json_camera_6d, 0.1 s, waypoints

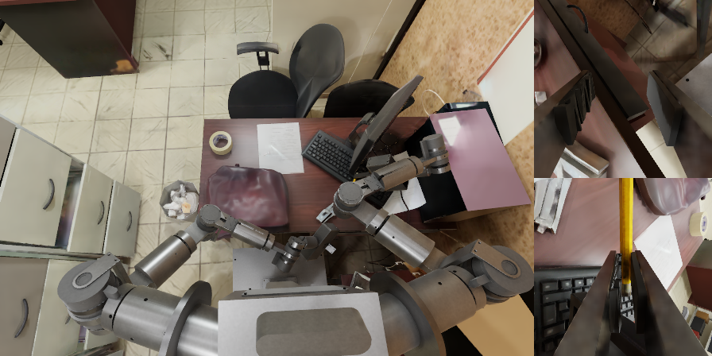R 373 -3 1110, -65 10 75, -65 -58 -49, 7. L 291 278 1188, 63 16 76, -54 80 27, 39. Camera 1259, -1 -32 -95
{"right": {"position": [0.373, -0.003, 1.110], "rotation": [-0.386, 0.809, -0.442, -0.653, -0.579, -0.489], "gripper": 0.007}, "left": {"position": [0.291, 0.278, 1.188], "rotation": [0.565, 0.578, -0.588, -0.537, 0.799, 0.270], "gripper": 0.039}}

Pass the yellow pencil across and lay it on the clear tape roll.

{"right": {"position": [0.370, -0.005, 1.105], "rotation": [-0.378, 0.818, -0.434, -0.646, -0.569, -0.509], "gripper": 0.000}, "left": {"position": [0.291, 0.278, 1.188], "rotation": [0.565, 0.578, -0.588, -0.537, 0.799, 0.270], "gripper": 0.040}}
